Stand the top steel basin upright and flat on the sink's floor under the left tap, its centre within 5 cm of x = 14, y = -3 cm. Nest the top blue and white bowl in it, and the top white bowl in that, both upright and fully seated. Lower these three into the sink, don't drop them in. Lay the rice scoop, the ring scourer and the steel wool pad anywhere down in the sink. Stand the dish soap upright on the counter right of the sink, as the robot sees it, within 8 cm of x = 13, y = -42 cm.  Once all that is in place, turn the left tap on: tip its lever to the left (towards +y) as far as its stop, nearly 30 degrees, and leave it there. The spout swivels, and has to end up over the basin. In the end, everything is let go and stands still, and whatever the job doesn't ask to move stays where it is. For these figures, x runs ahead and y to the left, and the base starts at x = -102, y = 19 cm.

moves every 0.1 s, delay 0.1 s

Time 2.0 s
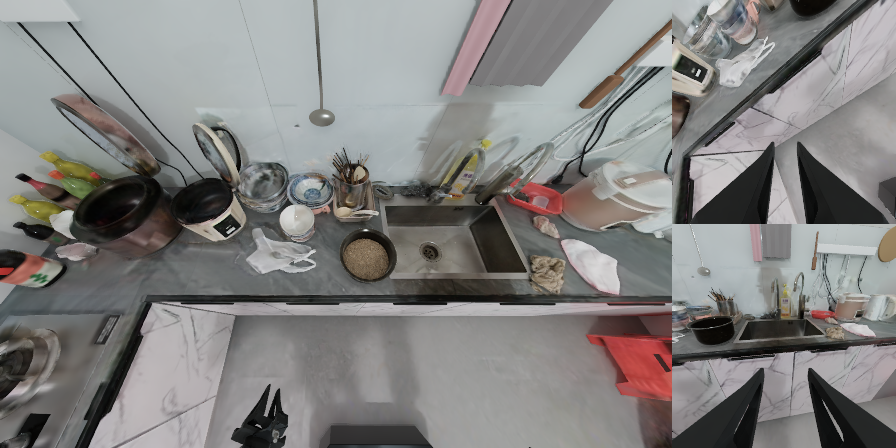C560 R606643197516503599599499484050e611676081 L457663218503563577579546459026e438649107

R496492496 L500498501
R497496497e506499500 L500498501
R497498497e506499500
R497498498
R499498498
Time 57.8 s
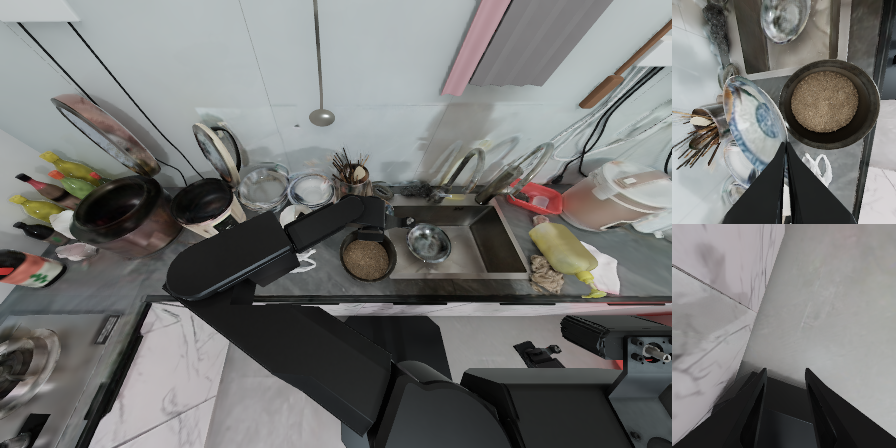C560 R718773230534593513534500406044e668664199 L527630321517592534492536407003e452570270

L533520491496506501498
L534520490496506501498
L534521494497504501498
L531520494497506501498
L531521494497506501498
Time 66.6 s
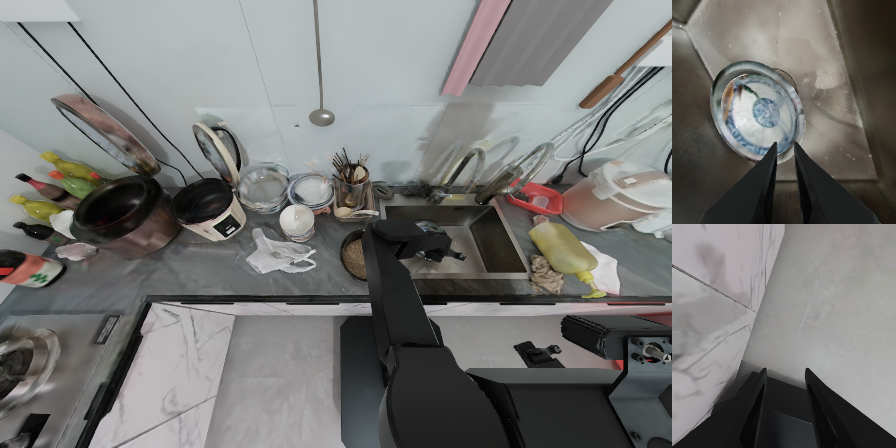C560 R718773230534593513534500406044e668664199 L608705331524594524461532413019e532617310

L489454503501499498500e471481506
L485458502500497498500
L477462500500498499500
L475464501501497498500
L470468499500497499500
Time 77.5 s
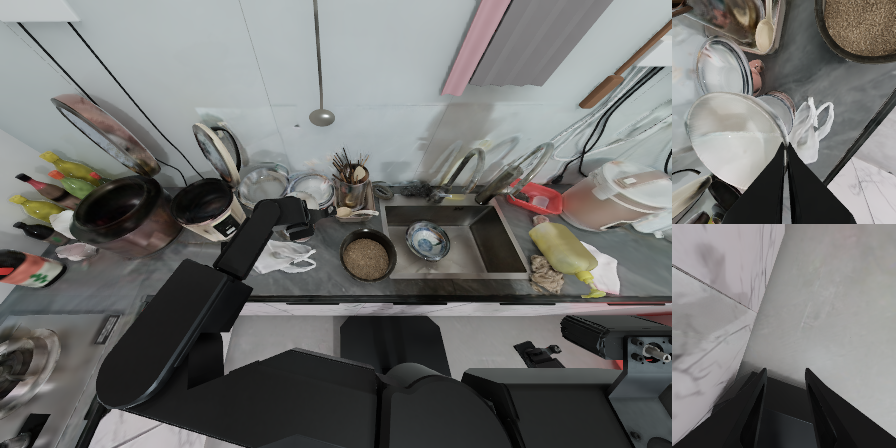C560 R718773230534593513534500406044e668664199 L475633325499593536524535409003e440574243

L546508498496511498498
L547509496495512497498
L532509497496509499498
L531509496496508499498
L536511495495509499498
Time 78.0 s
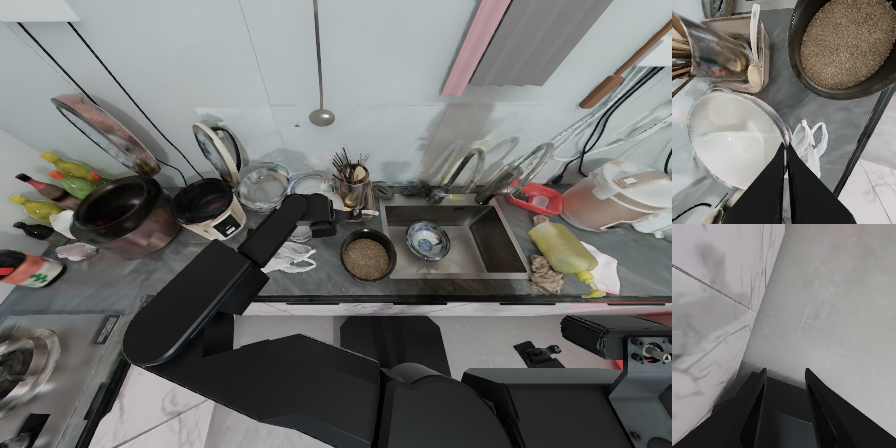C560 R718773230534593513534500406044e668664199 L492634325506594533511532406003e443574252

L547512494494512498498
L534510495495509498498
L530511494495508499498
L535512494494509499498
L545513493494512498498
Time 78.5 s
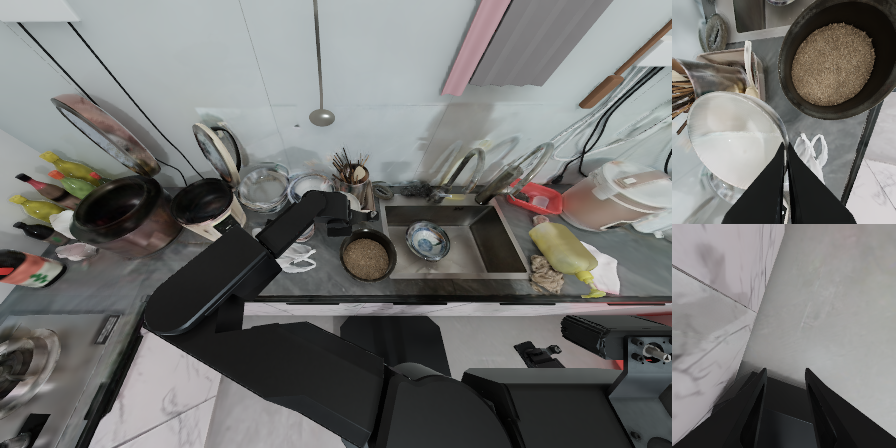C560 R718773230534593513534500406044e668664199 L505634325511595529500529404003e446574260

L547514493494511498498
L543516492494509499498
L540517492495509499498
L540518492495509499498
L540520493495508500498
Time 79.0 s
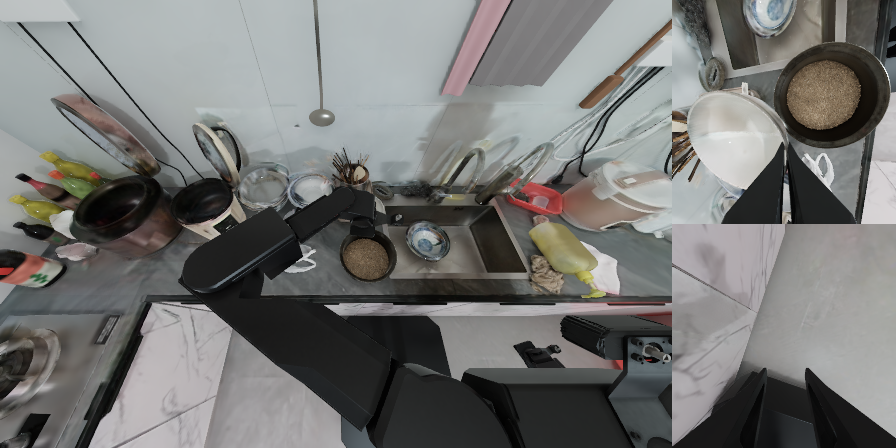C560 R718773231534593513534500406044e668664199 L523637325517596524487527404003e453575273

L537519493495507500498
L537521493496506500498
L536522494497505500498
L533521492496505500498
L535521492496505500498
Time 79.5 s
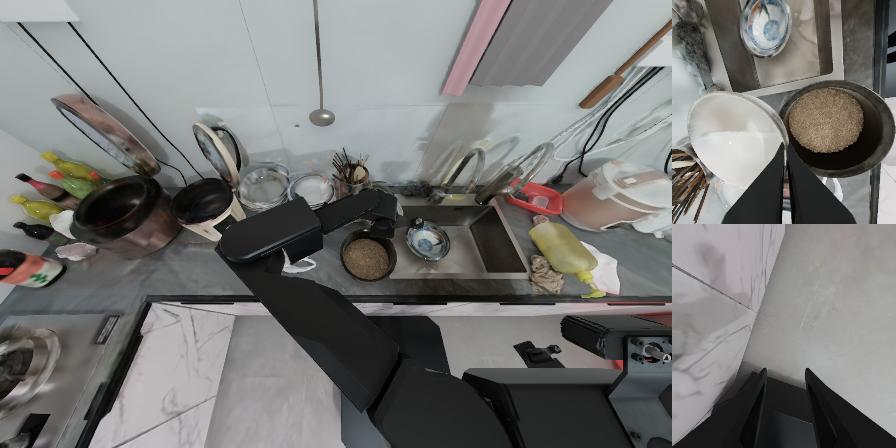C560 R718773230534593513534500406044e668664199 L539642325520596522481526405003e461578285

L536522494497505501498
L532521493497505501498
L532522494497504501498
L532523497497504501498
L531521496496504500498
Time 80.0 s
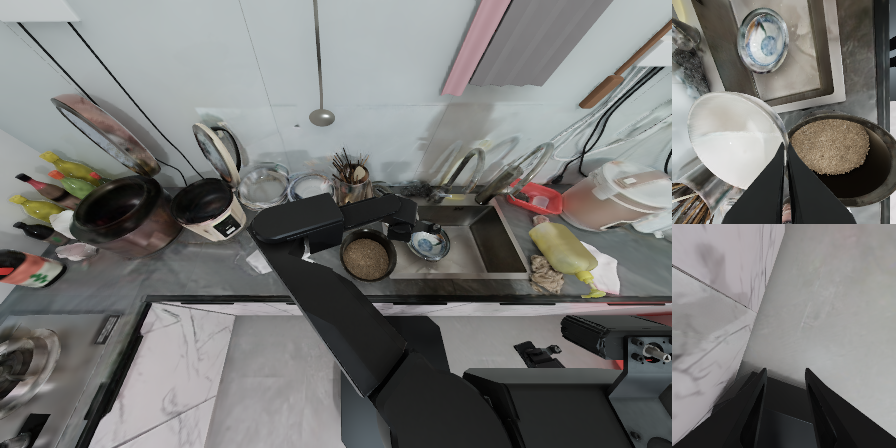C560 R718773230534593513534500406044e668664199 L553647325520596521475525406003e471581295

L532521495497504500498
L533522497498503501498e532511521
L531521495497503501498e530510519
L532521494497505501498
L533521497498503501498
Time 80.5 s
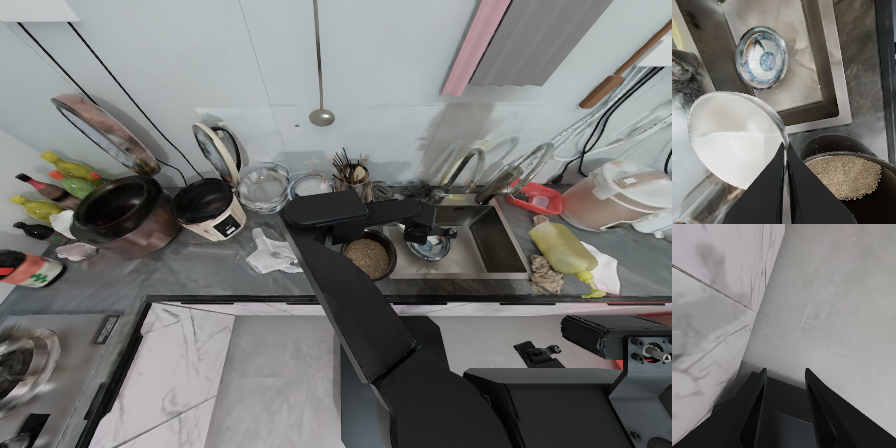C560 R718773230534593513534500406044e668664199 L567653325521596519470525408003e484585304

L530521496497503501498
L531524493497505501498
L531527498498503501498
L528525496497503501498
L528528495497504501498
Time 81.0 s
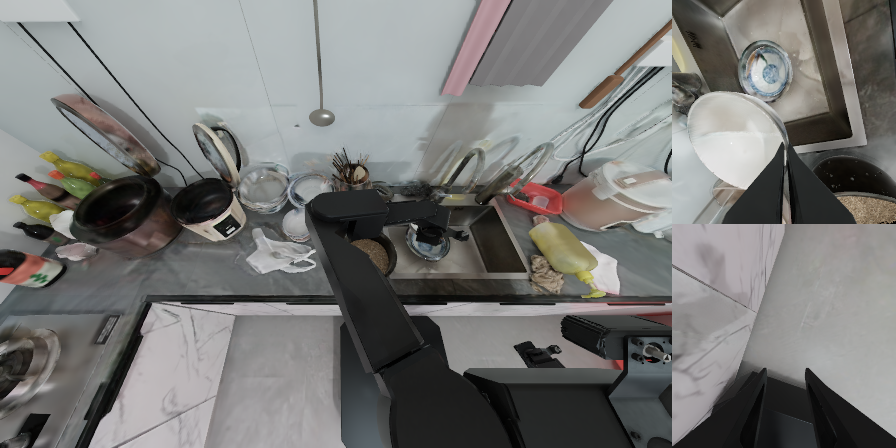C560 R718773230534593513534500406044e668664199 L581659326522596518466525410003e496589310

L527532499498503501498
L522530498496502501498
L520533496496503501498
L520536501498503501498
L516530498497502501498
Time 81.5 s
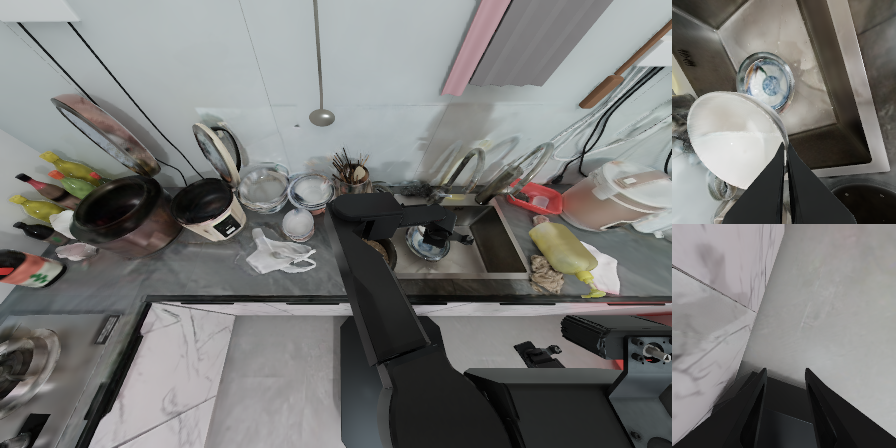C560 R718773230534593513534500406044e668664199 L591669329523596517461525411003e507595313

L517531495497503501498
L518535499498504501498
L521540500497503501498
L521541497497503501498
L518540498498502502498
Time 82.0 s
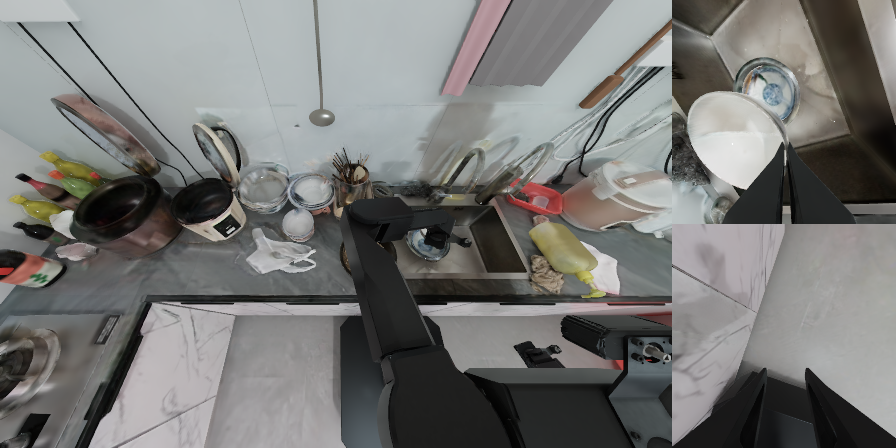C560 R718773230534593513534500406044e668664199 L598681332525596515456525414003e518601314

L517539499498502502498
L516538498498502501498
L515538498498502501498
L512538497498502501498
L511538497
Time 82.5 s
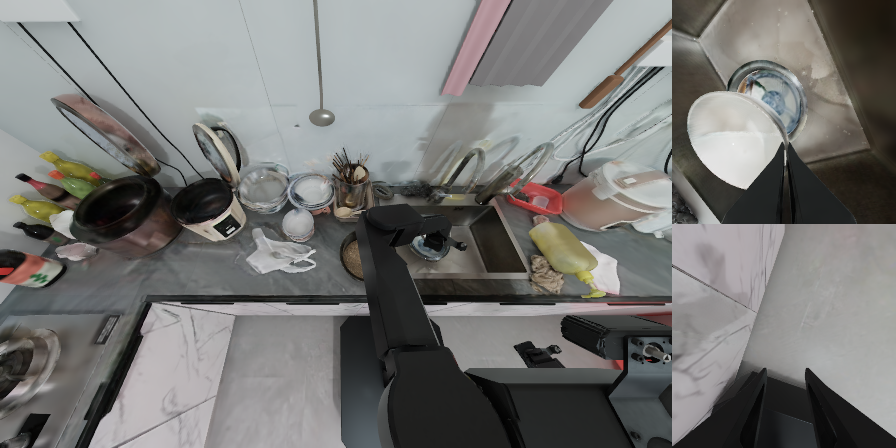C560 R718773230534593513534500406044e668664199 L604695335525596514453525416003e529608313

L509538496497500502498
L508538496498500502498
L508536497
L507533494
L506527493
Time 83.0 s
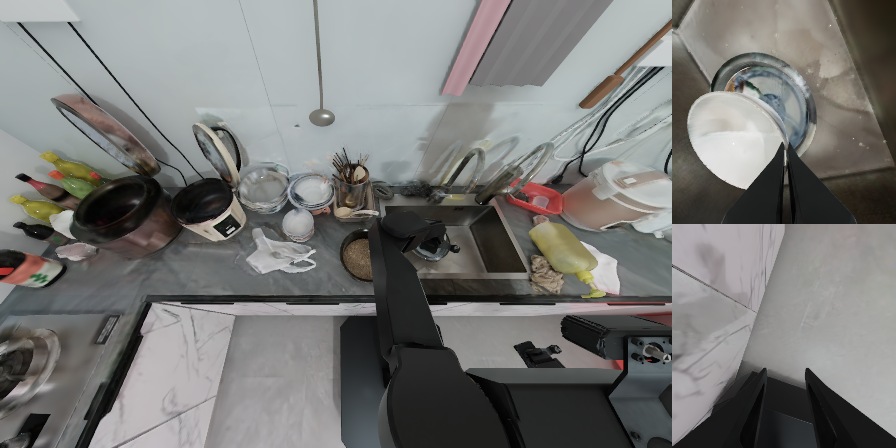C560 R718773230534593513534500406044e668664199 L606709338525596514452525416003e538614310

L506522492
L507520492
L508519491
L508517489
L507516488e508515492
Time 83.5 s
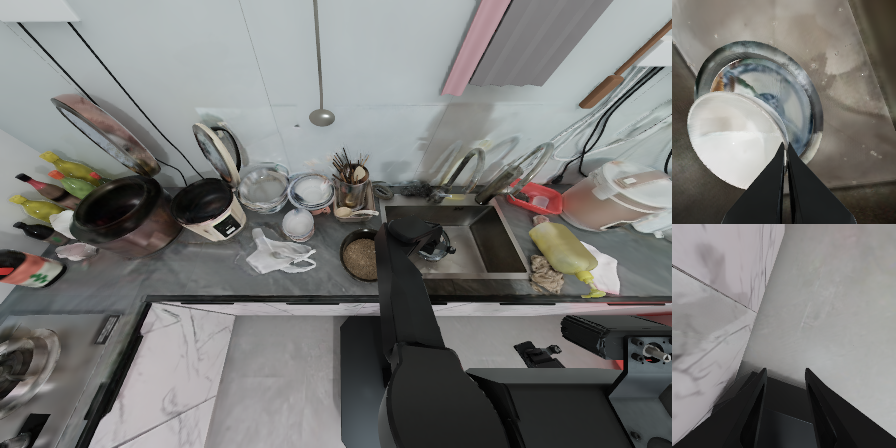C560 R718773230534593513534500406044e668664199 L606715340524596514453524415003e543618308

L507516488e507515492
L509516486496499499498
L509514488
L509510490
L507510489
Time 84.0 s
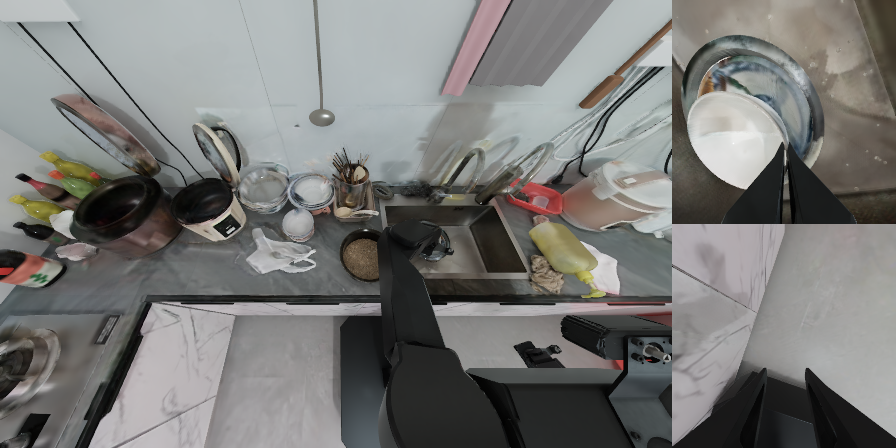C560 R718773230534593513534500406044e668664199 L606719340524596514452524415003e545621307

L506509488
L506509488
L506509487
L506509487
L506507489
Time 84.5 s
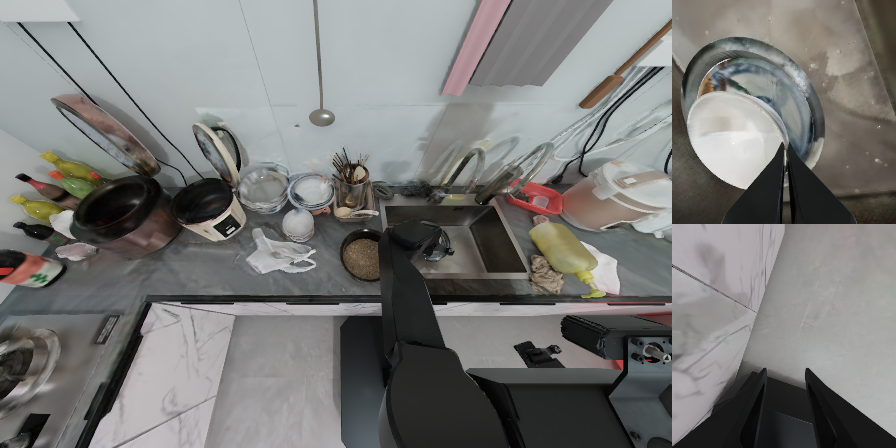C560 R718773230534593513534500406044e668664199 L607720339524596513453523415003e546621307

L504504495
L501503497
L500503497
L500503496
L500503497
L500503497
L499503497
L500503497
L500503497
L499503497
L499502497
L499502497500500500514
L499502497500500500510
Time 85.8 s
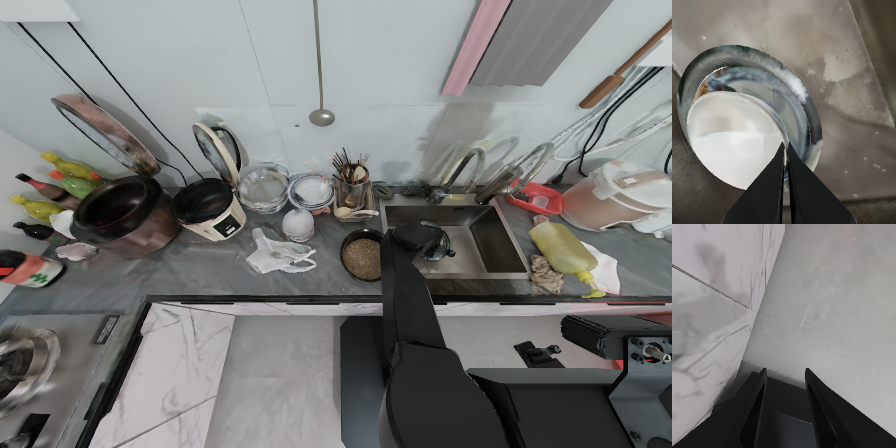C560 R718773230534593513534500406044e668664199 L608720338524596513452523415004e547622306

L499502498499501500508
L499496505
L499494509
L499495508
L499496506501499500513
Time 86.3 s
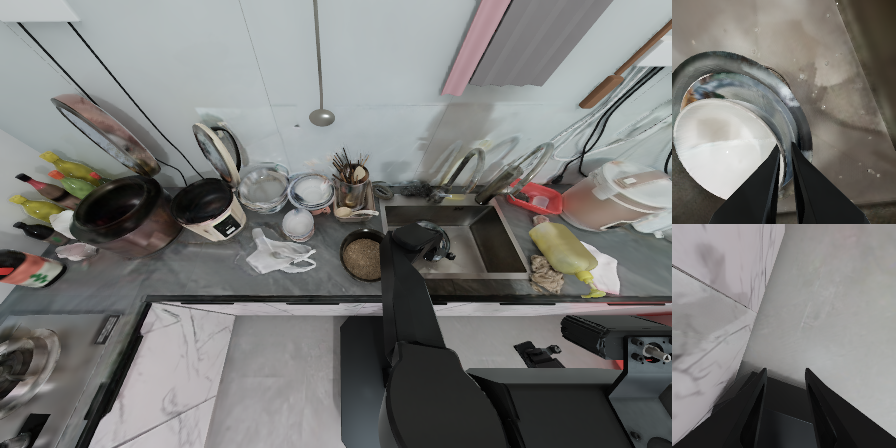C560 R718773230534593513534500406044e668664199 L608722335524596510451521415012e547623305

L499496506501499500513
L500496504501500499508
L500498502
L501498502
L501498502
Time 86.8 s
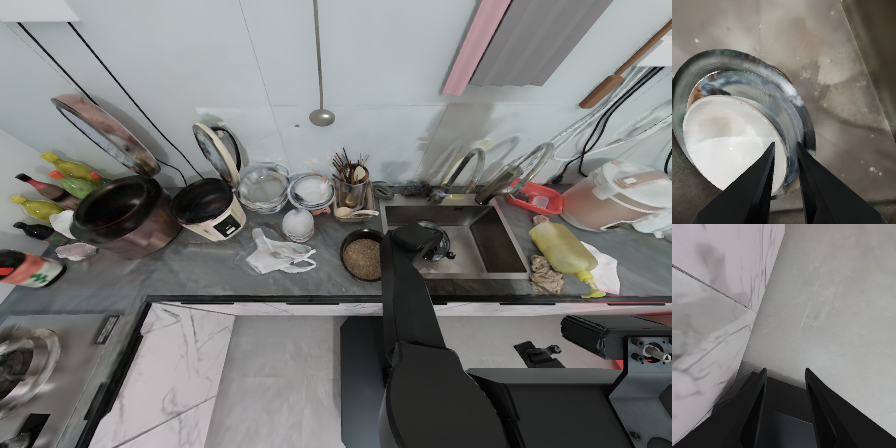C560 R718773230534593513534500406044e668664199 L608722336524596512452522415024e547623306

L500499502
L498491501
L498483500
L496472502
L494467504499499500500
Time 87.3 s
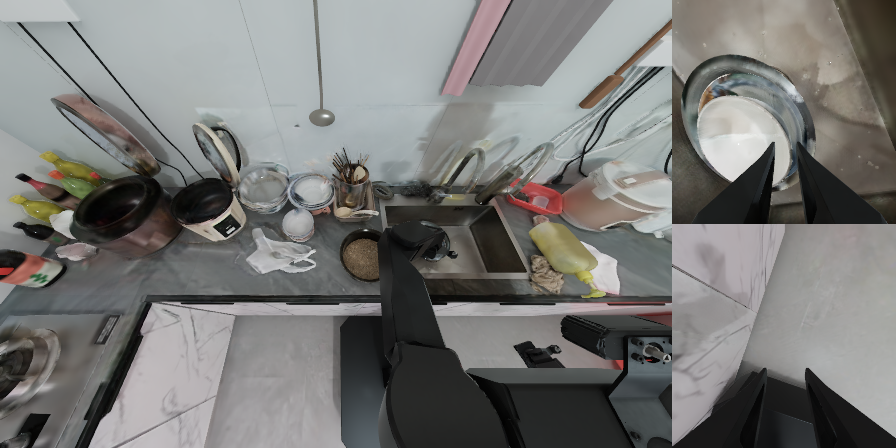C560 R718773230534593513534500406044e668664199 L608717336524596512451523416025e544620307

L496459504
L499453504
L496451504500500498500e472480509
L491452505500499499500e471480507
L483459503499497500505
